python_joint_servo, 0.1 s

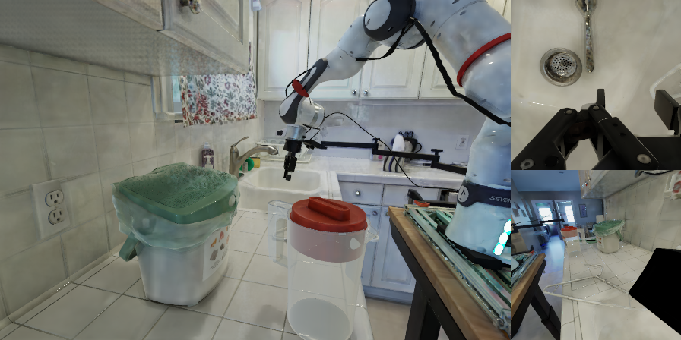R joints -48 40 4 -100 14 140 -71, 494 -440 98, 12 13 -98, -28 96 9, 53. Camera 390 622 370, 22 -95 -22, -97 -23 1
arm.servo_j([-0.836, 0.706, 0.073, -1.747, 0.247, 2.437, -1.242])
arm.gripper.move(0.053)

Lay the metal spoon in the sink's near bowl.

arm.servo_j([-0.835, 0.714, 0.073, -1.737, 0.247, 2.435, -1.241])
